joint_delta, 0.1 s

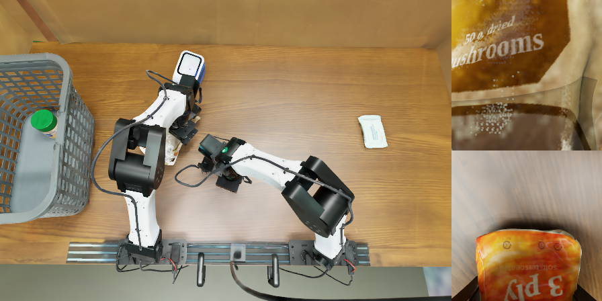R joints 51 115 73 -51 0 -19, 220 19 19, -1 -2 -100, 93 -37 0, 53. L joints -12 122 85 -56 -15 21, 381 211 31, 1 26 -97, -54 -81 -22, 82. Camera 11 48 914, 33 -1 -94, 1 -100 1

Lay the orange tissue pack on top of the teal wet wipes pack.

R500500500500500500494 L501498503499494501496
